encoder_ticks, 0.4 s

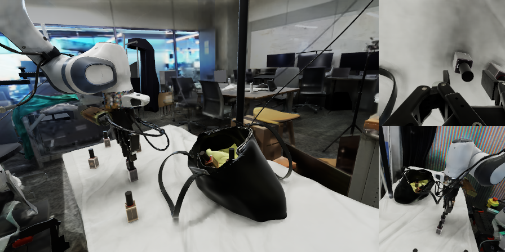R joints -66 3 82 -141 -7 143 10, 457 129 98, 1 -3 -100, -17 98 -3, 47. Camera 322 -469 389, 50 80 -32, 84 -55 -5
1300,2083,2977,438,1970,3670,2167,47

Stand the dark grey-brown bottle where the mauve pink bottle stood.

1319,2104,2960,447,1972,3664,2164,46
